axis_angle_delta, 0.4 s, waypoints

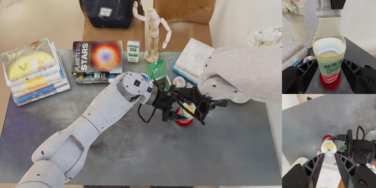R 350 -191 212, 0 0 -100, 30 95 0, 29. L 352 -189 100, -24 -87 -43, -96 26 0, 60. Camera 150 1 866, 34 -1 -94, 0 -100 1

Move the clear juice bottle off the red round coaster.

right position: 0.0 0.0 -0.2; rotation: -0.01 0.01 -1.00 21.6; gripper: 1.7
left position: 0.0 0.1 -0.1; rotation: -0.58 -0.81 -0.03 0.2; gripper: 4.1
